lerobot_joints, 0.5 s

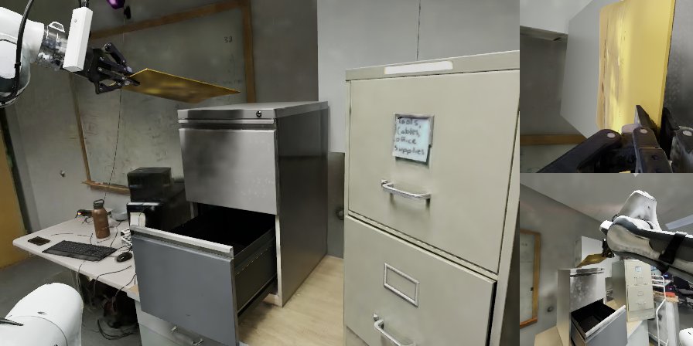R joints 134 69 -140 -113 30 126 -87, 423 221 776, 90 -24 -37, -39 -7 -92, 13. Camera -174 -560 735, 81 54 -23, 55 -83 -5
{"j1.pos": 133.5, "j2.pos": 68.9, "j3.pos": -140.3, "j4.pos": -112.8, "j5.pos": 30.3, "j6.pos": 125.9, "j7.pos": -87.2, "grip.pos": 14}

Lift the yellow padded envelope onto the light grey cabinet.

{"j1.pos": 132.9, "j2.pos": 57.7, "j3.pos": -137.7, "j4.pos": -113.6, "j5.pos": 35.9, "j6.pos": 138.7, "j7.pos": -92.5, "grip.pos": 0}
